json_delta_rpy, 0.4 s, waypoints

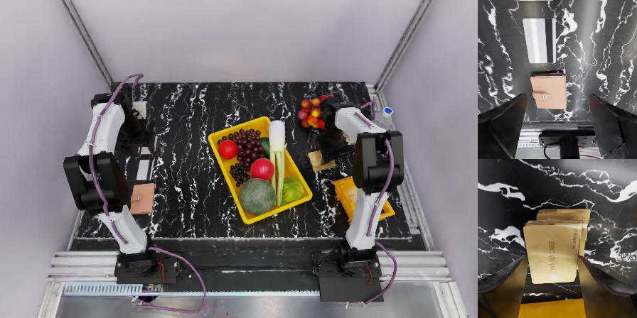R 381 -282 37, 5 -23 -97, -97 -24 1, 55. L 341 350 140, 18 -1 -98, 1 -100 1, 71. Camera -172 14 963, 50 1 -86, 0 -100 -1

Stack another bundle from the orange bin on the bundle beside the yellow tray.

{"right": {"position": {"x": -5.3, "y": -2.5, "z": -6.3}, "rotation": {"roll": -0.7, "pitch": 0.5, "yaw": -0.2}, "grip": 0.51}, "left": {"position": {"x": -0.2, "y": 0.1, "z": 0.1}}}
